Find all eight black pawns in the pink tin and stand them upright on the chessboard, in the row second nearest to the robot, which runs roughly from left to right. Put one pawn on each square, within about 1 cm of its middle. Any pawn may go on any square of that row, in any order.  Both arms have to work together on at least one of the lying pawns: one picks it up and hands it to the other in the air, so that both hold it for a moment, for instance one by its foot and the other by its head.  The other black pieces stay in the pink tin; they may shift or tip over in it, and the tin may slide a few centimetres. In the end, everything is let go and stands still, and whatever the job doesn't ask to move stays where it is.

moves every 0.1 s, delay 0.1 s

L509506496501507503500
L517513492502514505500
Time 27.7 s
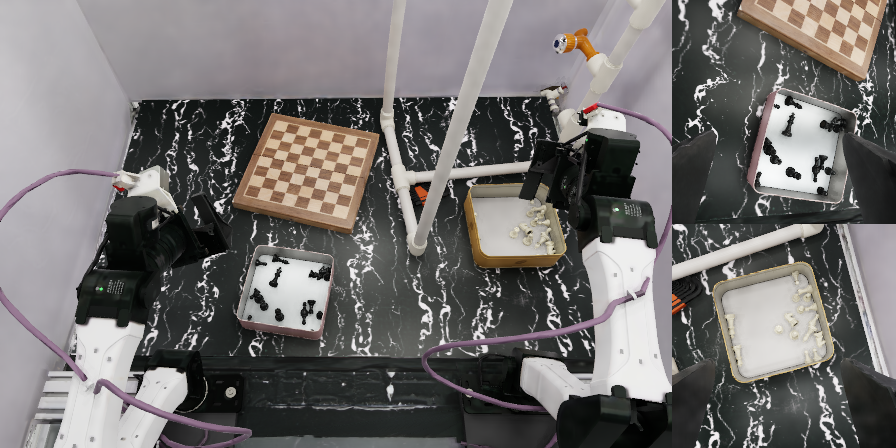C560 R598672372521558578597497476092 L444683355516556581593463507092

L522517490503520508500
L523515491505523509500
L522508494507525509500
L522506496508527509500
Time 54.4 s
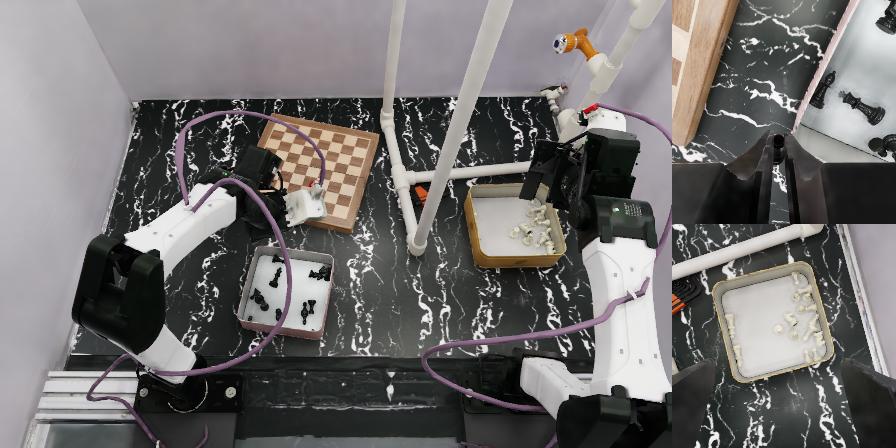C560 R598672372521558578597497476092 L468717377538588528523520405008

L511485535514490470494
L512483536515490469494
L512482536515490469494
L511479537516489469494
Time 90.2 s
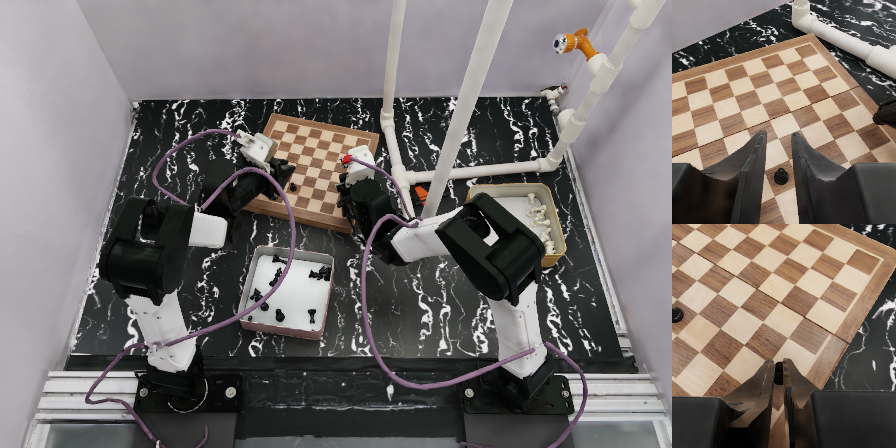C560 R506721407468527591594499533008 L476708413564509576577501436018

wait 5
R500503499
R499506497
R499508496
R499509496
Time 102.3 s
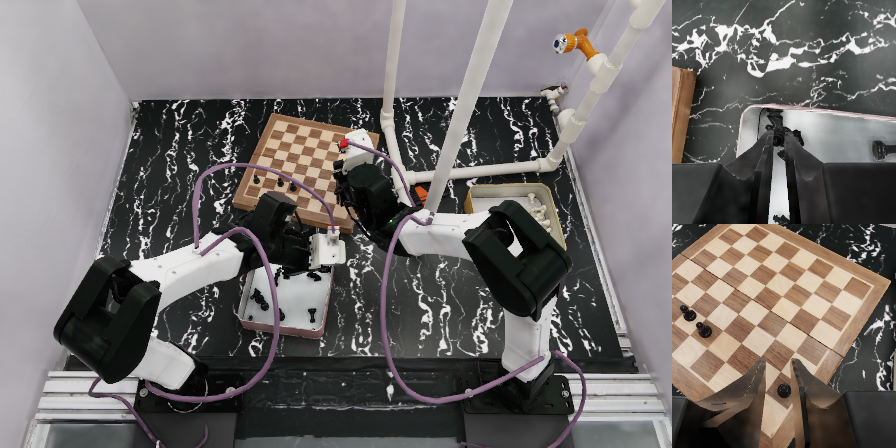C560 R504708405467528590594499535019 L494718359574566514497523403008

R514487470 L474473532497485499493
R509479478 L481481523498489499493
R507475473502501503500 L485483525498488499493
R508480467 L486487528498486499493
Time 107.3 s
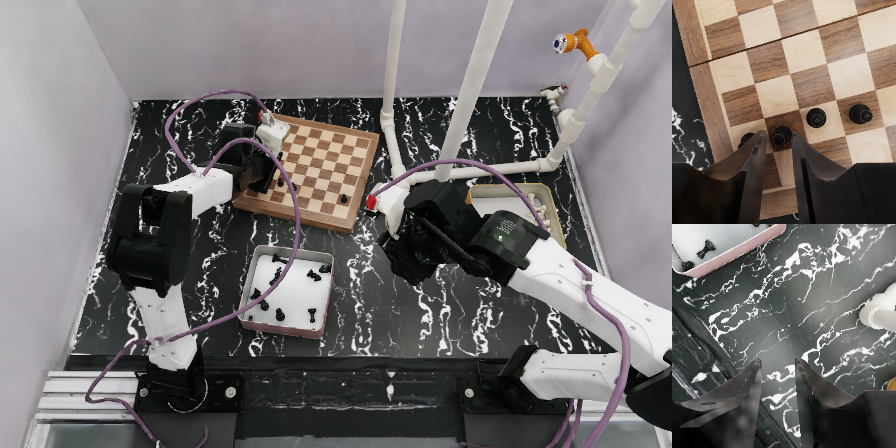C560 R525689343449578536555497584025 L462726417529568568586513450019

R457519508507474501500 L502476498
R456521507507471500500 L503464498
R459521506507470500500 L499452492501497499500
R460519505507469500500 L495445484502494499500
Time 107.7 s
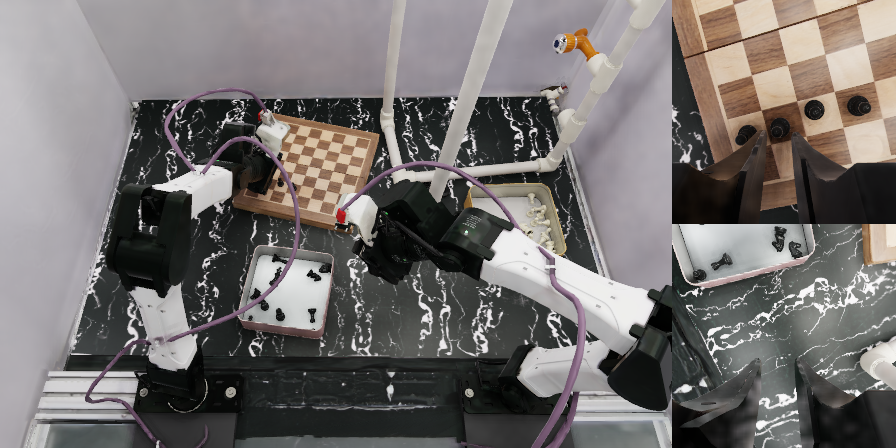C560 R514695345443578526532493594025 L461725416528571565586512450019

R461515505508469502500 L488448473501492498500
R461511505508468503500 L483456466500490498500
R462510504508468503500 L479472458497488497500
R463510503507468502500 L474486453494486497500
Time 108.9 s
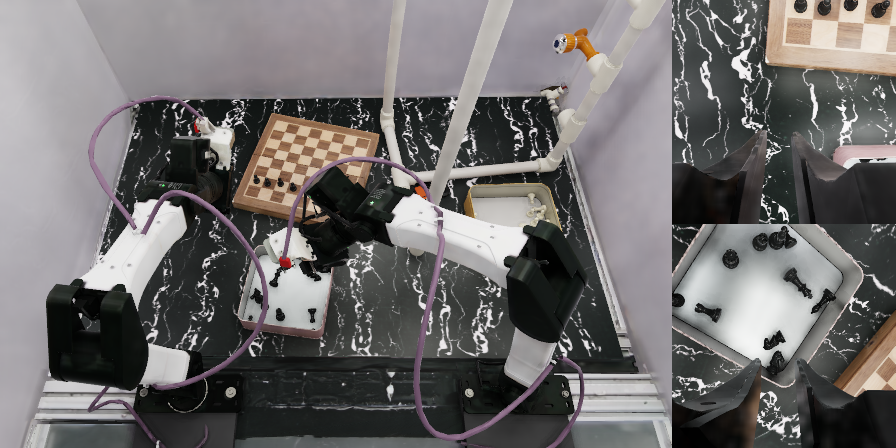C560 R484706351437577488451473583025 L441704385508573568599503485019

R471526493502470496500 L478495457493489498500
R476526491501473496500 L483498464494492499500
R481524491499477496500 L487501470494494499500
R490520490498483496500 L491503477494496499500
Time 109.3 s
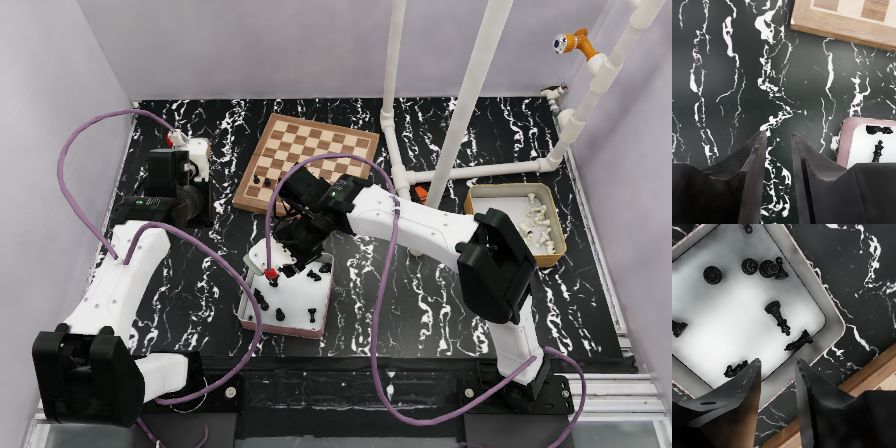C560 R473711353443579478431468565025 L435701375503575566600501495019

R493518490497487496500 L493502481495497499500
R495517489496489496500 L495501484496498499500
R494516490496490496500 L496500486
R496518490496492496500 L497499487
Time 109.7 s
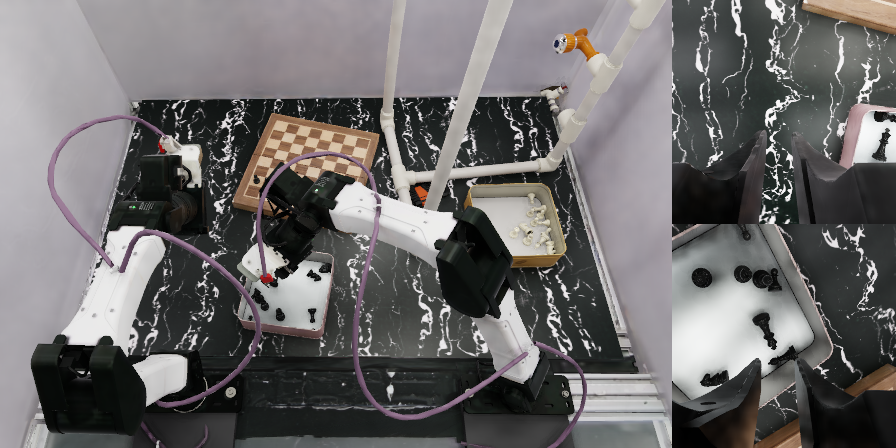C560 R470712353446580475425467557025 L433701372501577564600501498019

R498518490495493496500 L498499488499499499500
R498518490495493496500 L499500488
R497516491495493496500 L499500488
R497516491495494496500 L499500489498499499500
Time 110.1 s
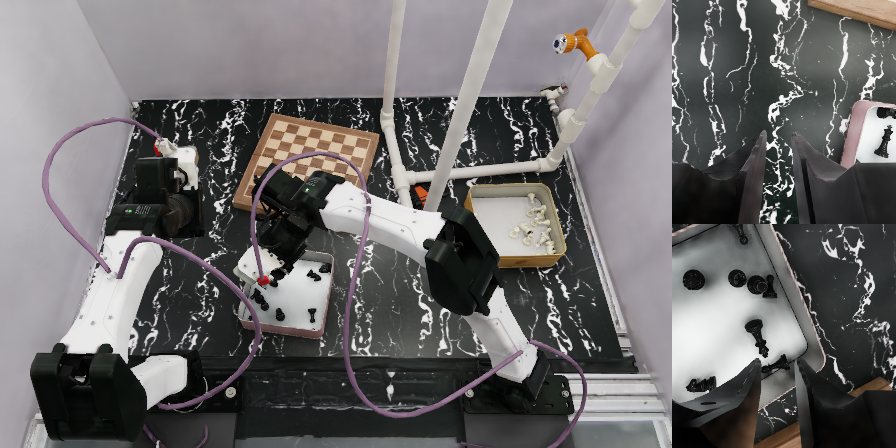C560 R466714354448581472421466551025 L432701371500577564600501499019

R501516489494496495500 L500500491
R504515488494497495500 L501501492
R506513489494498496500 L501501493
R506513490494498496500 L501500493
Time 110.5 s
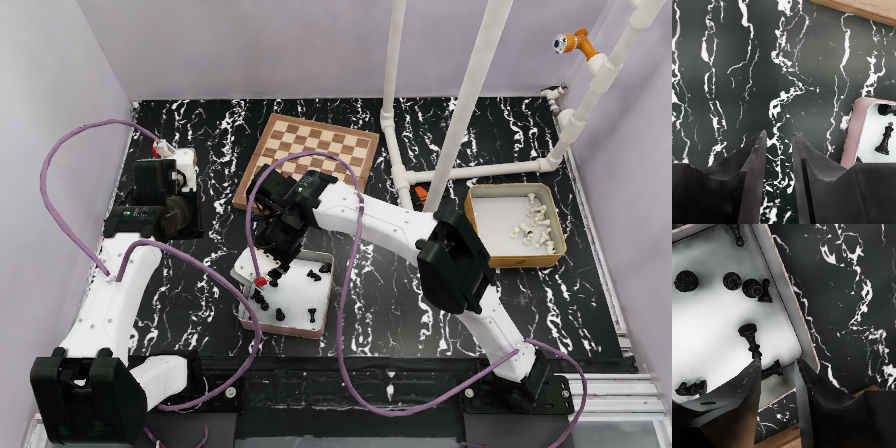C560 R465715354449581471419467549025 L432701370499577564600501500019

R505512491494499496500 L501500494
R505512491494499496500 L501500494
R504511492495499497500 L501500496
R503508494496500498500 L501501498
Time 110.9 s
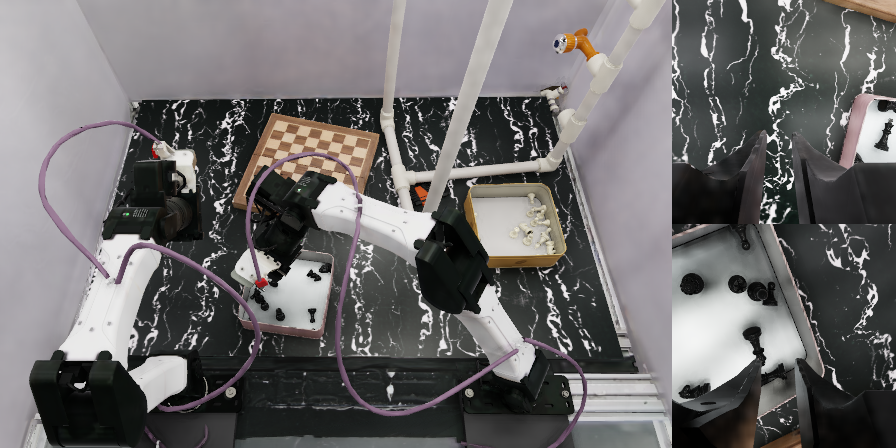C560 R466716353451581469419469549025 L432701369499577563600500500019

R502504496
R501502497
R502503498
R502503499
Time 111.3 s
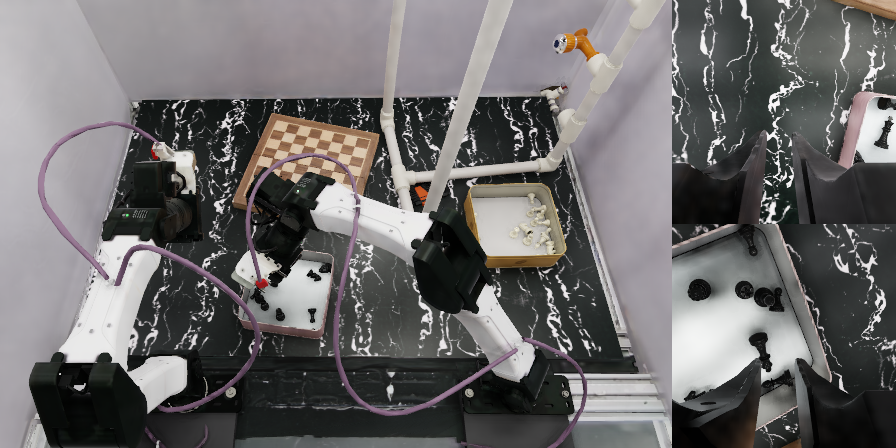C560 R466717352451581467418471549025 L432701368500578563600500500019

R502503499
R502501500
hold
hold
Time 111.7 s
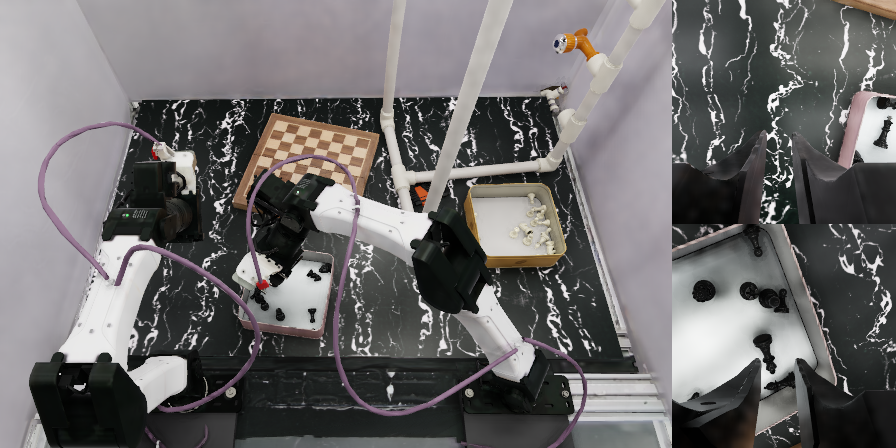C560 R466718351452581466418472550025 L432701368500578563600500500019

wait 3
R492510499499499498500
R485521498498498496500
R485521499498498496500
R486527498498499496500
R492524498498499496500
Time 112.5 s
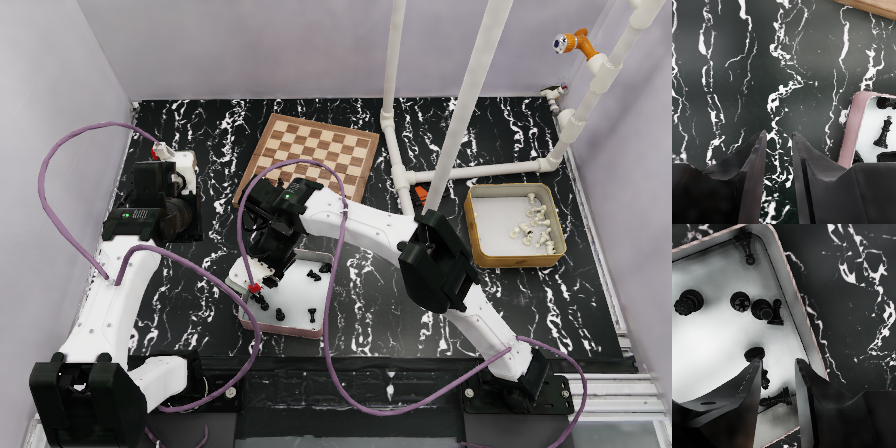C560 R463725350456582463416476549025 L432701368500578563600500500019

R490519501
R489515502500500499500
R491514501
R491511502
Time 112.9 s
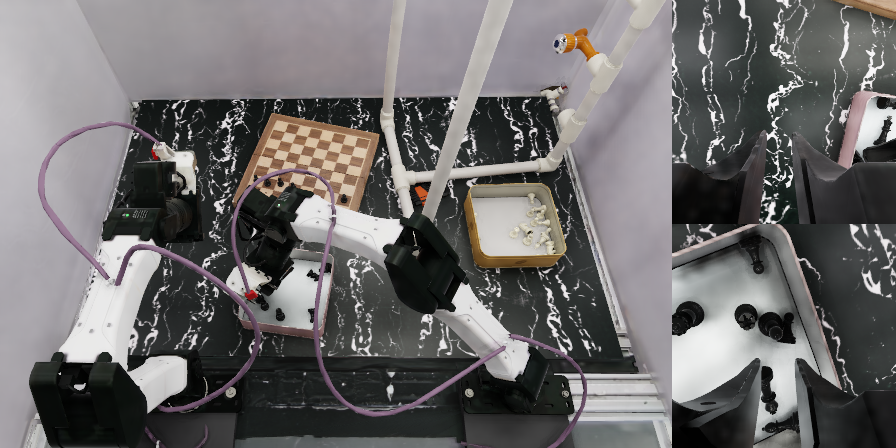C560 R462731349458582461415480549025 L432701368500578563600500500019

R491509503
R491508504
R491509504
R491510502
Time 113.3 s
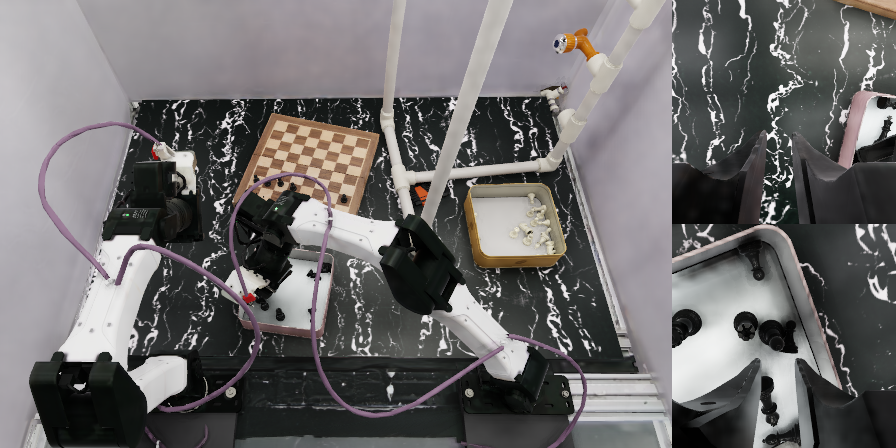C560 R461732349459582461415480549025 L432701368500578563600500500019

R490510499
R491508499
R493507500
R495507502
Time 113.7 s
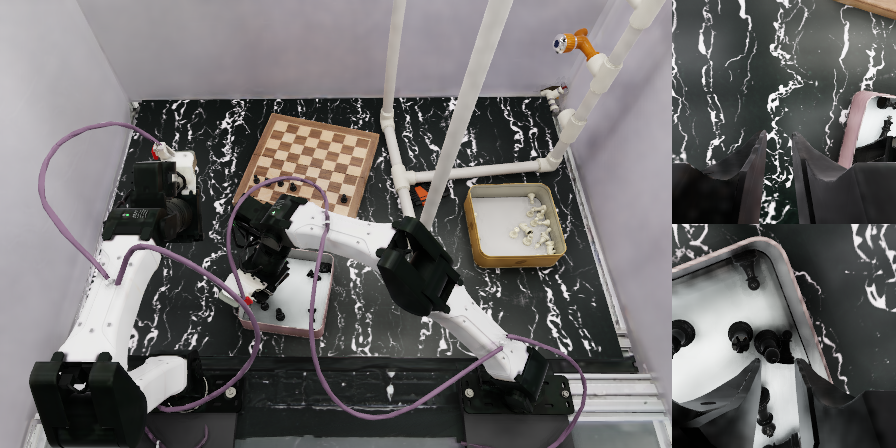C560 R459733347458582461415479548025 L432701368500578563600500500019

R497507504
R497507504
R498507504
R498507504
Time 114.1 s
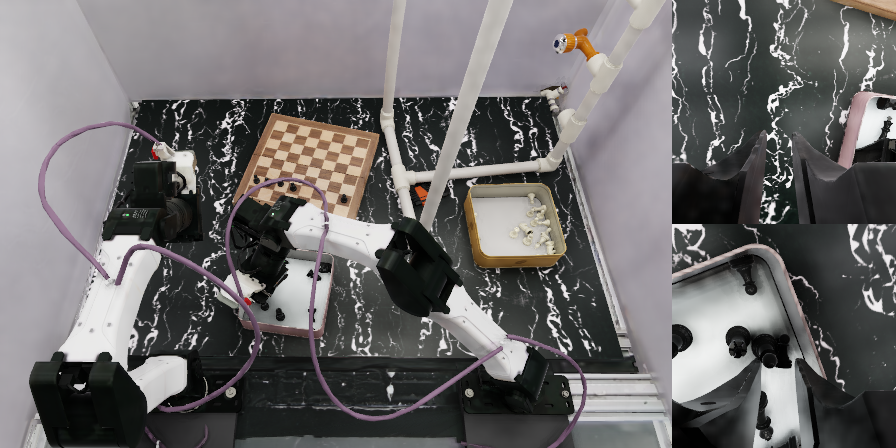C560 R459734347458582461415479549025 L432701368500578563600500500019

R498504504
R499502503
R499502503
R499502503
R499502503
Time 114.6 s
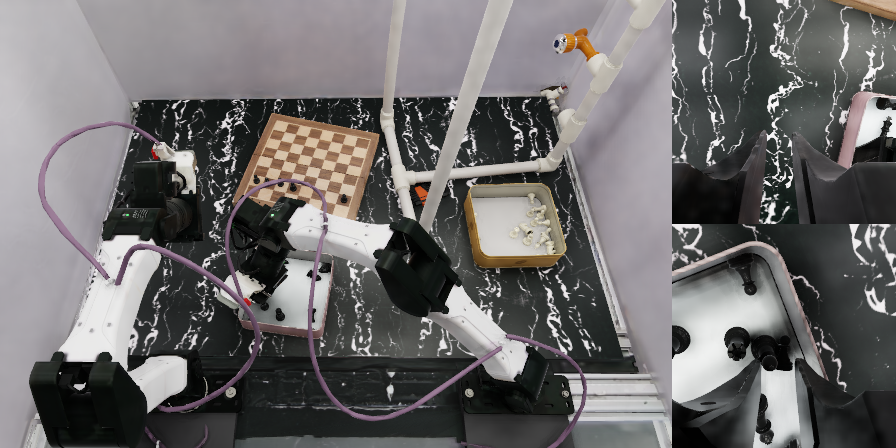C560 R459735348458582462415479549025 L432701368500578563600500500019

R499501502
R499501502
hold
hold
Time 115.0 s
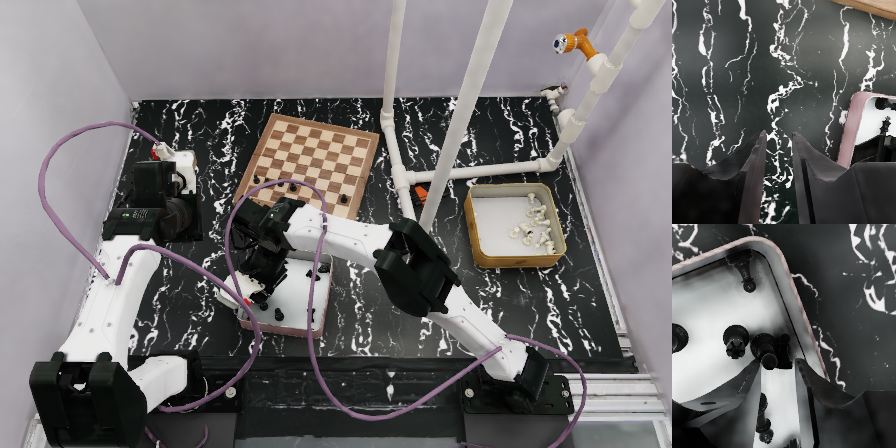C560 R458735348458582462415479549025 L432701368500578563600500500019

hold
hold
hold
R500499500500499500475
R501499500500499500475
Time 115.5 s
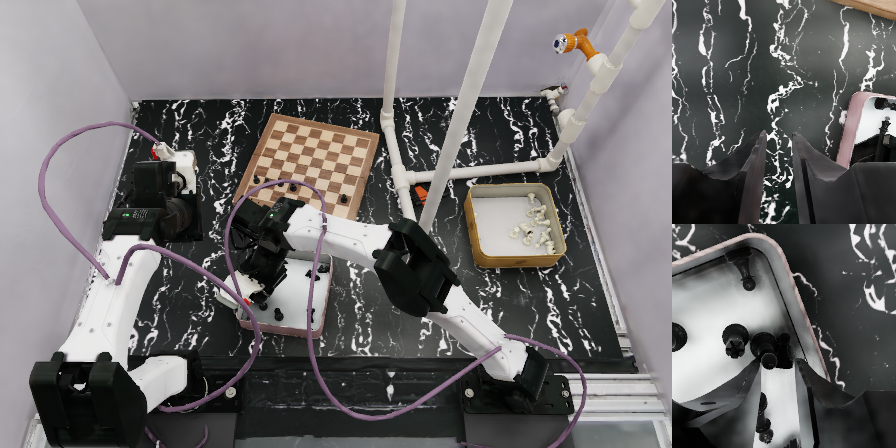C560 R458735348458582462415479549021 L432701368500578563600500500019

R501499500500499500484
R502499499500499500487
R502499499500500500487
R502499499500500500486
R502499499
R502499499
R502499499
R502499499
R502499499
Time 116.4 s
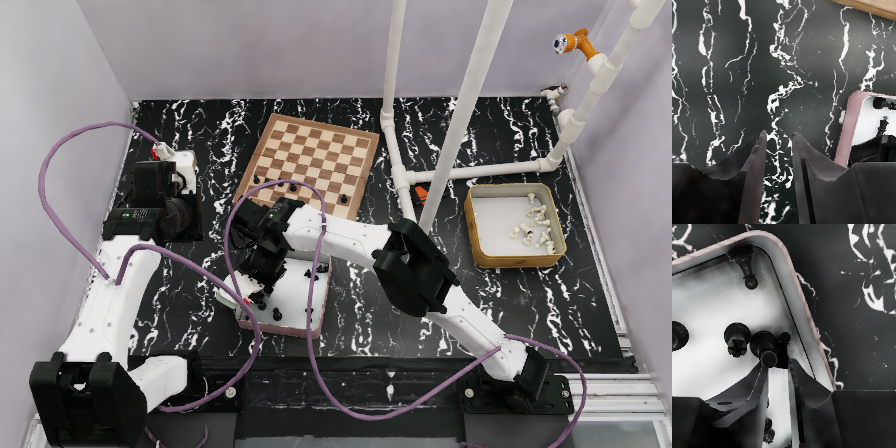C560 R458736348457582463415478549014 L432701368500578563600500500019

R502499499
R502499499
R502499499
R501499499
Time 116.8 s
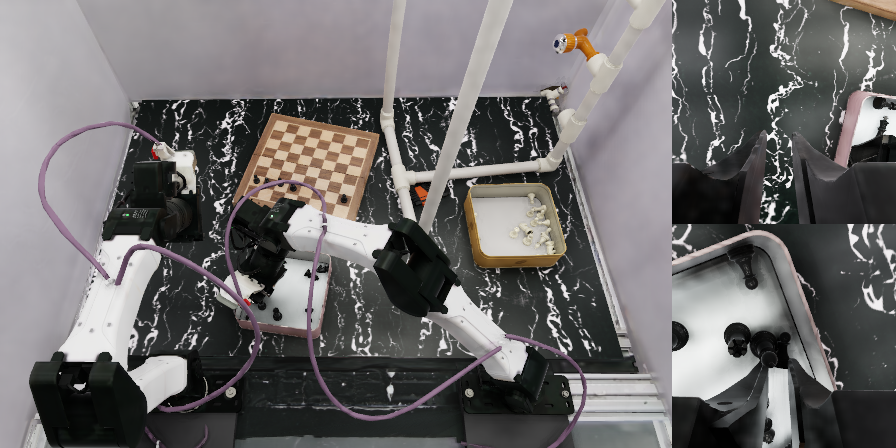C560 R458736348457582463416478549015 L432701368500578563600500500019

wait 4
R504487500 L508498494501502496506
R507475501 L517496488503504492506
R512462502499500501490 L523494485504505488505
R516448504499501502490 L526491484505506486500
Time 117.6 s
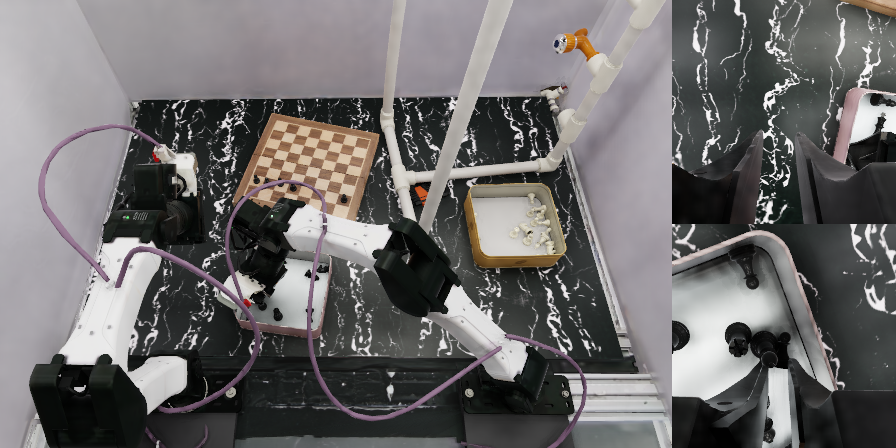C560 R460735347459583462415481548015 L434701366504577564600496499024

R511444507500502505490 L523491488504505487500
R506445508499505513490 L523494487503506486500
R503452508497508520490 L524496487503507485500
R502462505495510525490 L525495486504508483500
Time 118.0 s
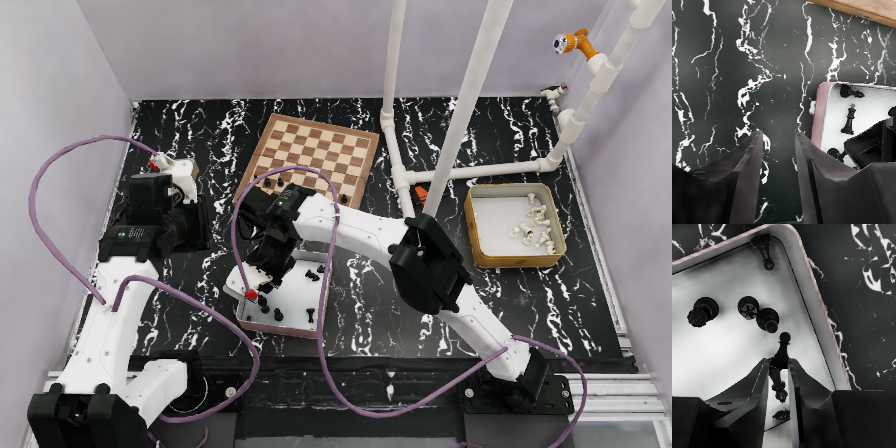C560 R466725348457582462417480551015 L439700363516573566599485494024

R494464507494512529490 L525492486505508482500
R485463511495513534490 L523490488506507481500
R480461513496513536490 L524490490506508481500
R480460513496513536490 L525490490506508481500
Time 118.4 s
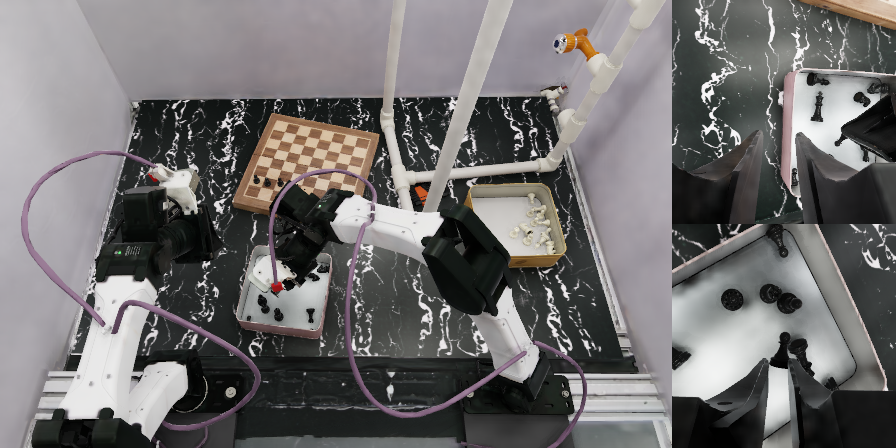C560 R472724348441572464427472562015 L444699359528568567595472488024

R479458513497513537490 L526490490506509481500
R479456515497513537490 L527489489507509481500
R481454515497513537490 L527488489507508481500
R483452517497512537490 L530488488507508481500
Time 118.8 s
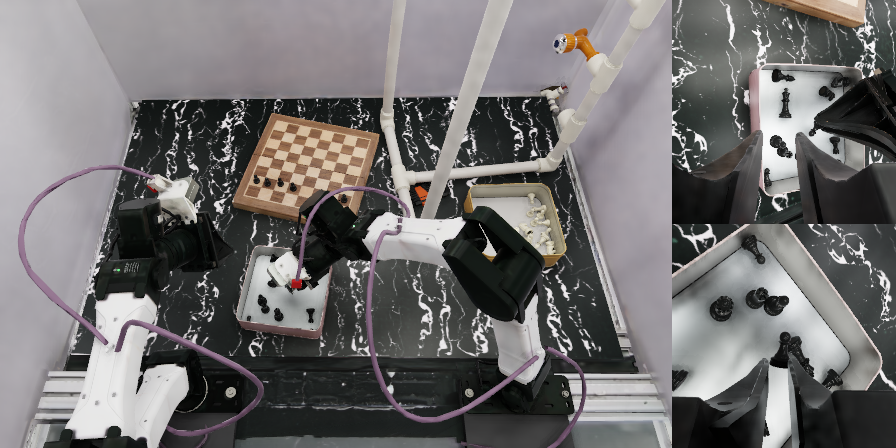C560 R473723349420553472447460575015 L451699355544559568588456480024

R485450516498512537490 L532488489507508481500
R485451514500508531490 L526490492505507485500
R486449514502507529490 L525492495504507488500
R488449513503506527490 L522494499504505490500
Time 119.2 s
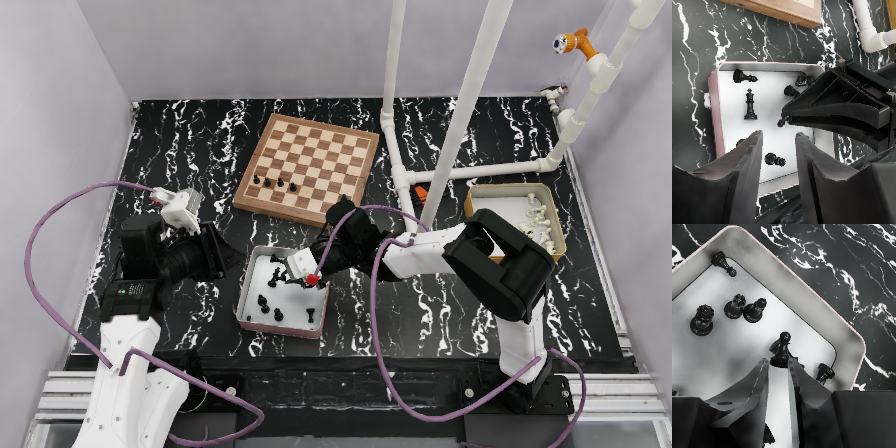C560 R473721351408534480466455582015 L457697352554548569580446475024

R493456511502506525490 L522498499503505491500
R495463510501505522490 L519498499503504493500
R496465511501505520490 L514495502504502495500
R497469512501505519490 L511495505504501496500
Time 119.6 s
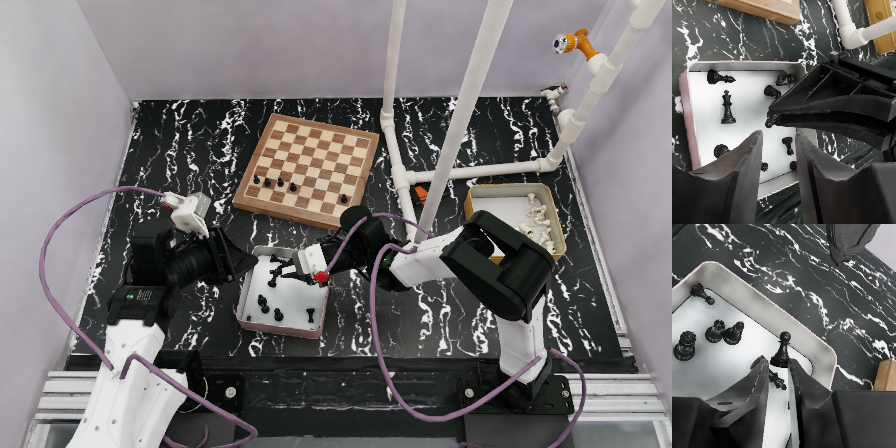C560 R472714352403518485478450584015 L462699351560545566575441471024

R500476511500506517490 L509498506503500498500
R501480510499506516490 L508500507
R502481510500506516490 L507501507
R500480511501505513490 L504500506
